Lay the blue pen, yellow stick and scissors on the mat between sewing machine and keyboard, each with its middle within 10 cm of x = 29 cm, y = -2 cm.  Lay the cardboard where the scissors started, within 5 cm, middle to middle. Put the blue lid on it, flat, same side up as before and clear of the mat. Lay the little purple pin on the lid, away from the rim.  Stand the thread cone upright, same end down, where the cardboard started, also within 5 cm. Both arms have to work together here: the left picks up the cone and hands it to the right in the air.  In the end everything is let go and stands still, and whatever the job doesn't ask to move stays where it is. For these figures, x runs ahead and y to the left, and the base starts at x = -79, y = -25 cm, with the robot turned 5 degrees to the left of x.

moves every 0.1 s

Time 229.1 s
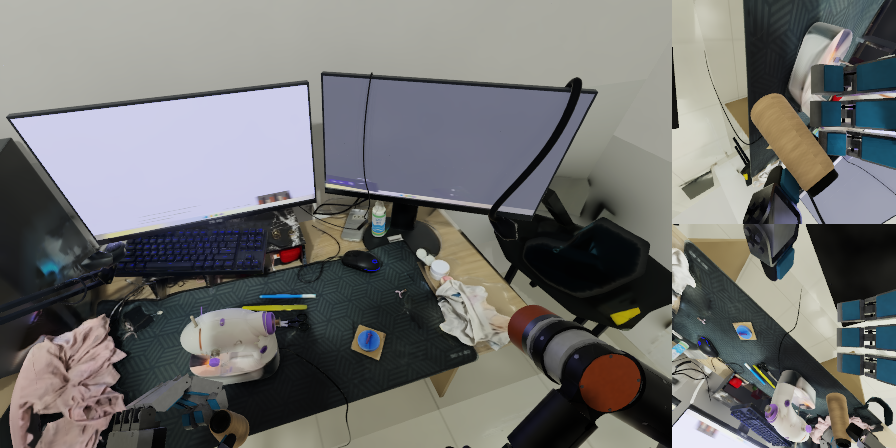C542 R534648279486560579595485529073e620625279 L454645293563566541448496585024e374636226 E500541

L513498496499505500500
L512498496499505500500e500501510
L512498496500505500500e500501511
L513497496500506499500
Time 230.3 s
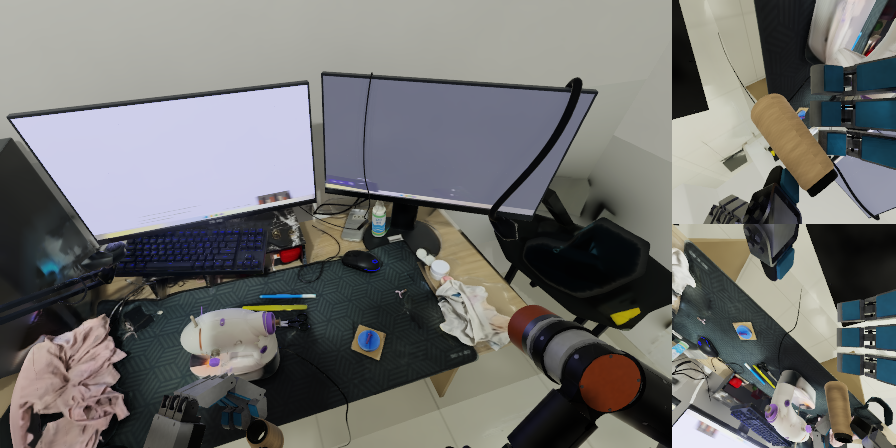C542 R534648279486560579595485529073e620625279 L470643290572566522470500595024e373636234 E500541

L512498500499506499500e500500517
L514497500500507499500
L513498500500507500500
L513497501500506499500
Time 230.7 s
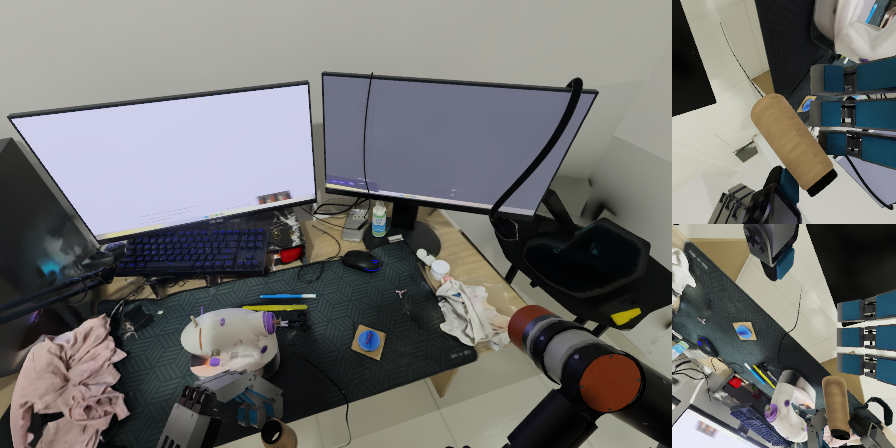C542 R534648279486560579595485529073e620625279 L475642290574566515479501598024e373636240 E500541

L508498501500504499500
L508499501500504499500
L512499501500505499500
L513498501500506499500
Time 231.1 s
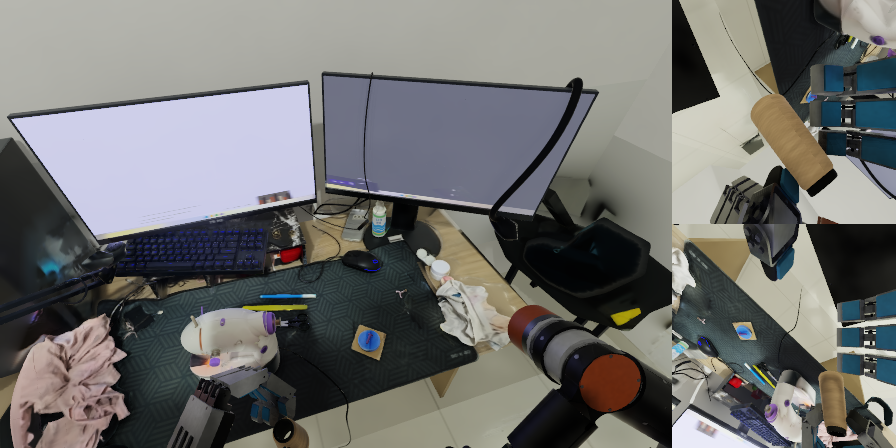C542 R534648279486560579595485529073e620625279 L480642290576564509486501599024e374636243 E500541

L513498501501506499500e503498519
L513499502501506499500e505497519
L511498501501505499500
L510499501501504499500
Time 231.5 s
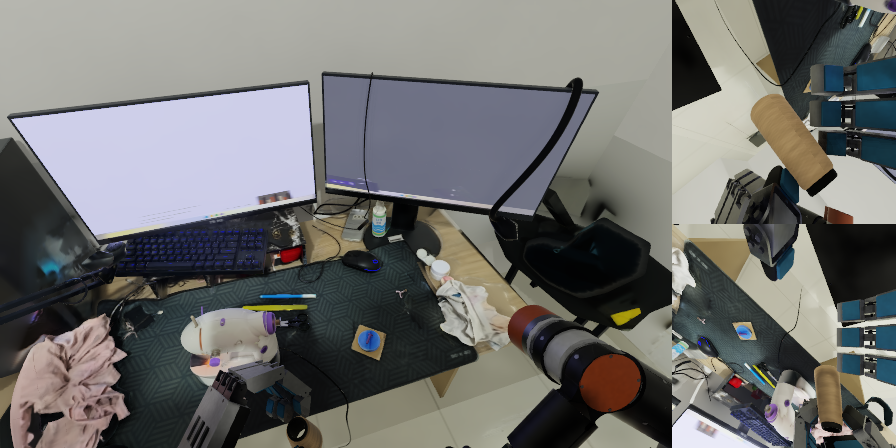C542 R534648279486560579595485529073e620625279 L485641290578563503495501600024e375635250 E500541

L513499501500505499500
L514499501501506499500
L513499501501506498500
L513499502501505499500
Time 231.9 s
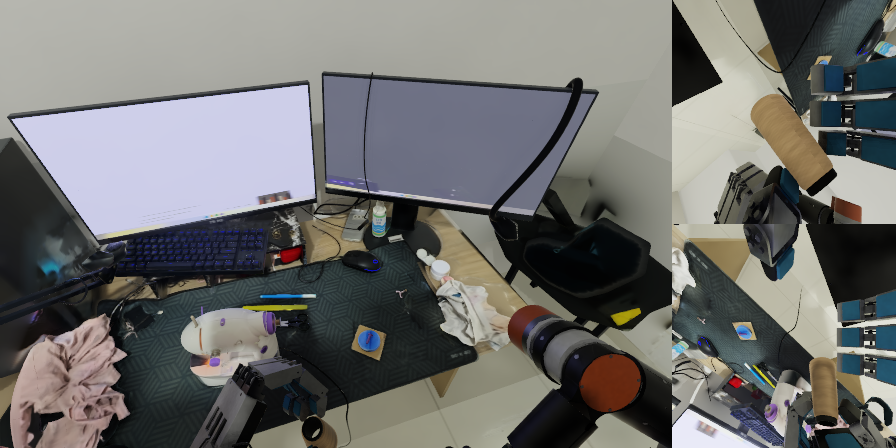C542 R534648279486560579595485529073e620625279 L491641291579561497504500600024e377635254 E500541

L512499502501504499500
L512499501501505499500
L513499501501506499500
L513499502501505498500
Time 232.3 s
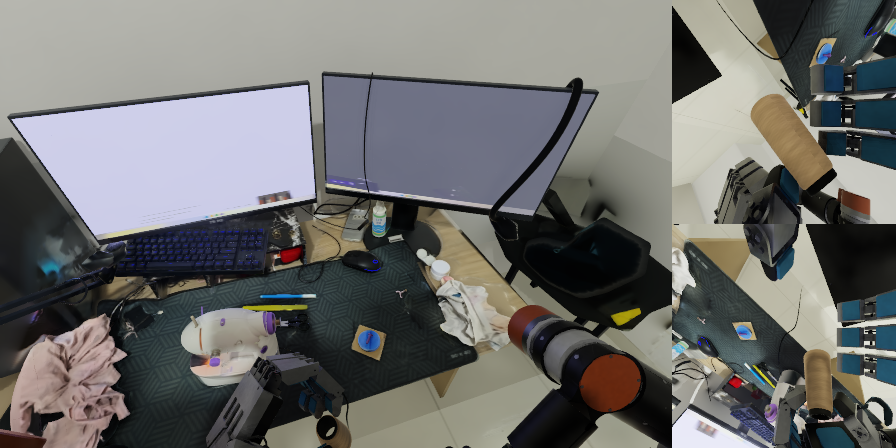C542 R534648279486560579595485529073e620625279 L497641291580560490513498599024e380634258 E500541

L513499502501505499500
L513499501501506499500
L512499502501505498500
L513500503500505499500
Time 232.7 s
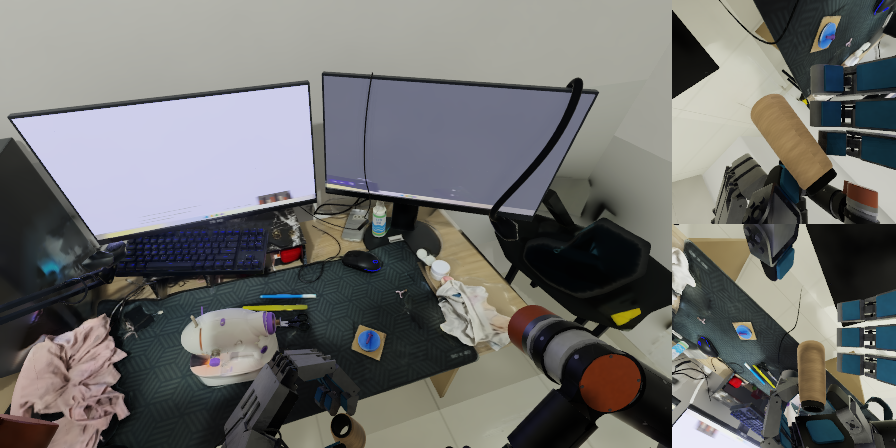C542 R534648279486560579595485529073e620625279 L503641292580558484521497598024e384633262 E500541

L514500502500505499500
L513500503500505499500
L513500503500506499500
L513499503501505499500
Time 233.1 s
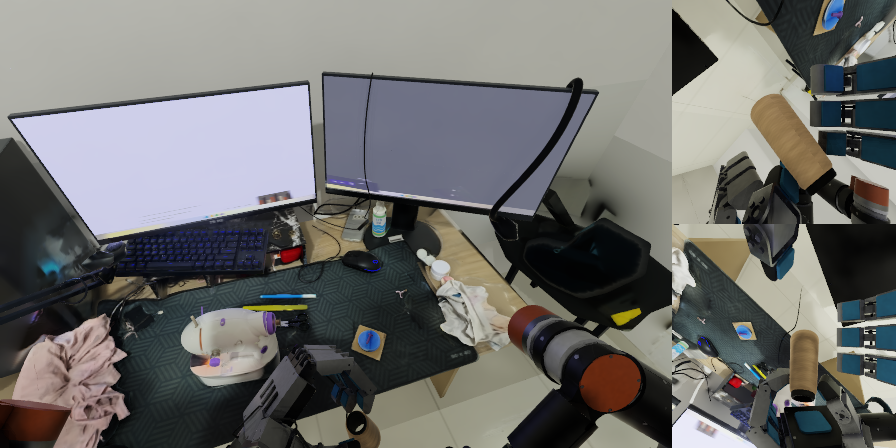C542 R534648279486560579595485529073e620625279 L508641293579557478529497596024e387631266 E500541

L513500503501505500500
L513500503499506500500
L512499504499505499500
L511499505500504499500
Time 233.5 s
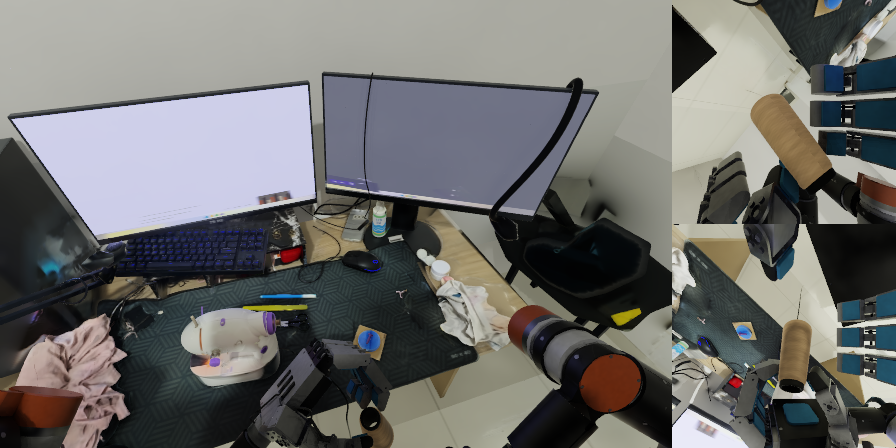C542 R534648279486560579595485529073e620625279 L514641294578556470537497593024e392629270 E500541

L510500504500504500500
L509500504499504500500
L509499503499503500500
L508499503500503500500
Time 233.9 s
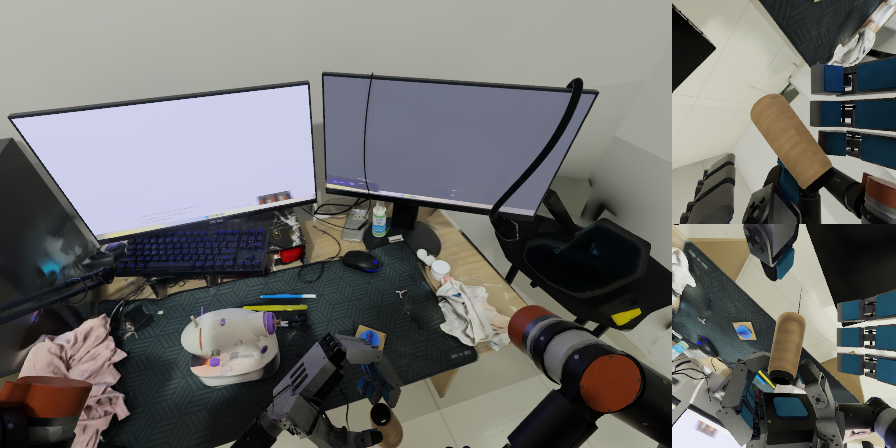C542 R534648279486560579595485529073e620625279 L518642296576555465542498591024e396628273 E500541

L506500503
L506500502500502500500
L505499501
L504499502500502500500
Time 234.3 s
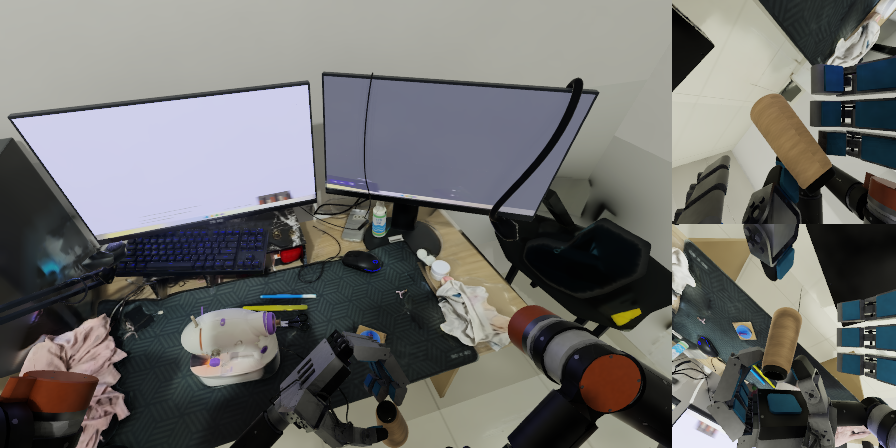C542 R534648279486560579595485529073e620625279 L520642297575555463545499589024e398626274 E500541

L504500503
L504499503500502501500e502501498
L503499502e500501497
L502500503499500500500
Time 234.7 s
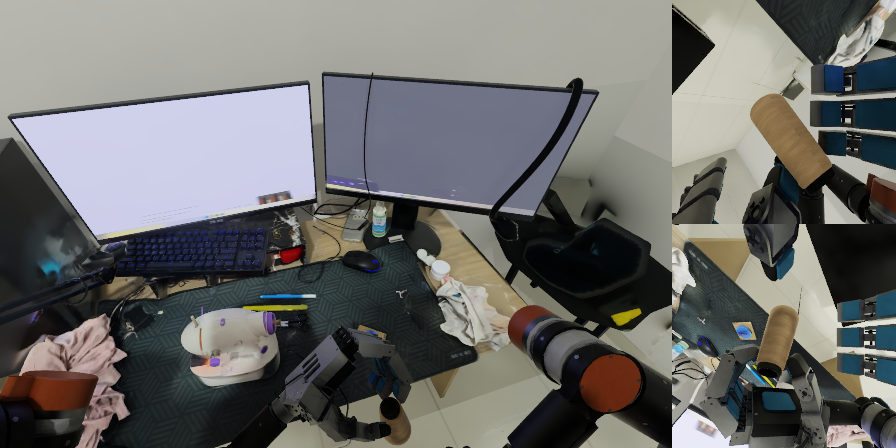C542 R534648279486560579595485529073e620625279 L522642298573555461547500588024e399626274 E500541

L503499501499501500500
L503499501
L502500501500501500500
L502500501
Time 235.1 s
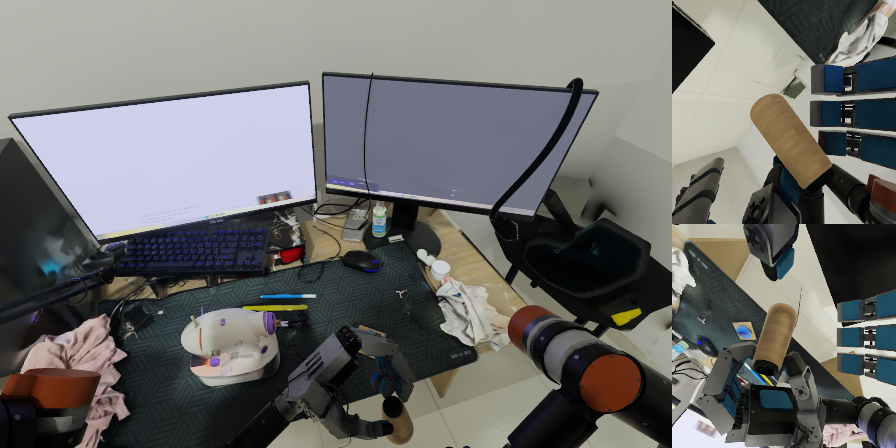C542 R534648279486560579595485529073e620625279 L523642298573555459549500587024e400626274 E500541

L502499502499501500500
L502499501
L502499501e502502496
L502499501500501500500
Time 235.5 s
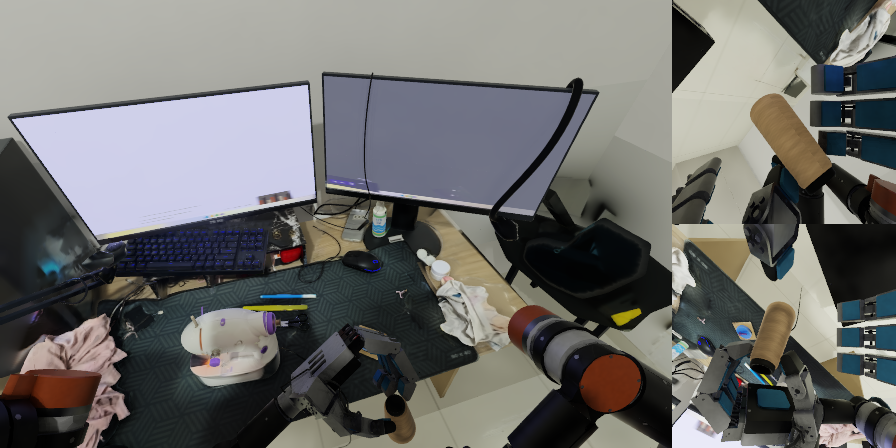C542 R534648279486560579595485529073e620625279 L524641299572555458550501587024e401626274 E500541

L502500502
L503500502
L502500501499501500500
L502499501
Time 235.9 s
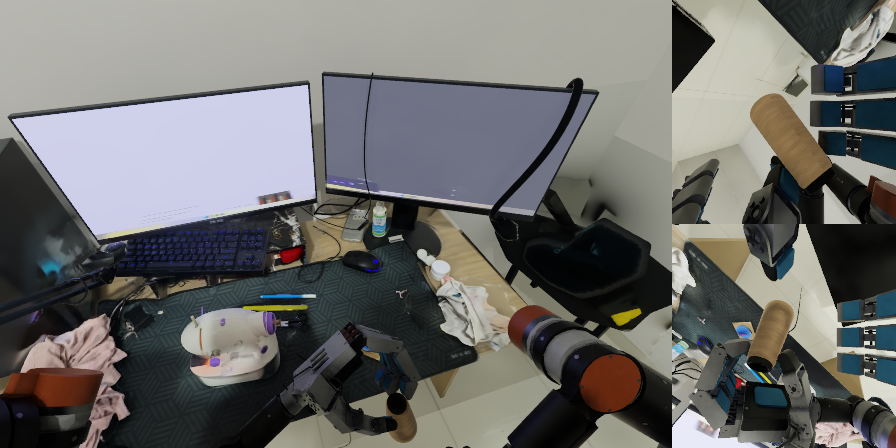C542 R534648279486560579595485529073e620625279 L524642299572554457551502586024e402625275 E500541

L502499501
hold
hold
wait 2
R498500506
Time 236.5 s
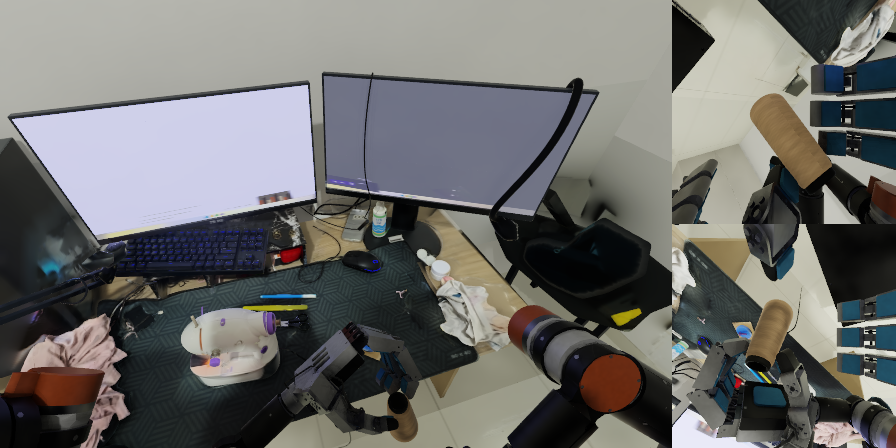C542 R534648279486560579595485529073e620625279 L525642299572554457551502586024e402625275 E500541

R497501512
R496501513
R496500512
R496500513
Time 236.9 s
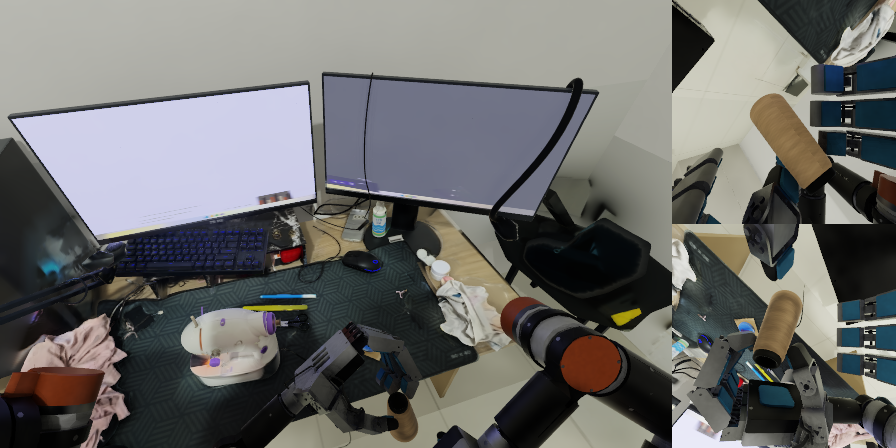C542 R532649285486560579595485529073e619623281 L525641299572554456551502586024e402625275 E500541

R496501513500500499500
R496501512500500499495
R496500511500500499495
R497500511
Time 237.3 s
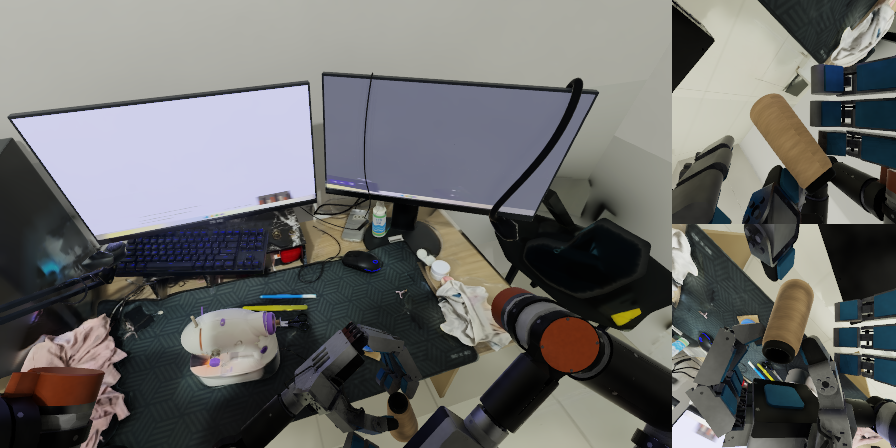C542 R530649290487560579594483529067e617622284 L525641299572554457551502586024e402625275 E500541

R498500508
R498500507
R497500508
R497500507
